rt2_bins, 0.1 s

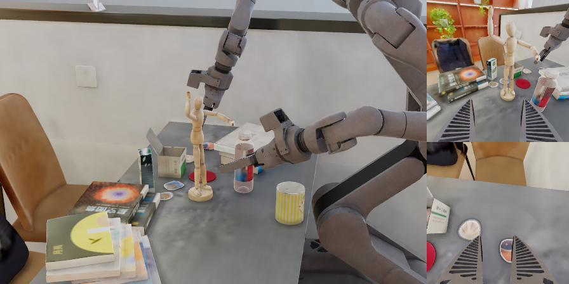R 513 -188 80, 33 -7 -94, -8 -100 4, 65. L 373 315 185, 66 -56 -50, -64 -77 1, 99. Camera 363 1788 845, 5 -92 -38, -100 -5 0

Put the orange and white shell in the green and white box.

0 126 124 125 129 132 127 117 128 128 128 128 128 128 43
